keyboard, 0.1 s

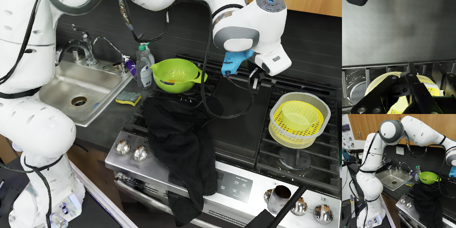R 283 555 751, 13 95 30, 30 -32 90, 32. Camera 816, 0 67 75, 100 0 0

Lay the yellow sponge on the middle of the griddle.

> a12 w8
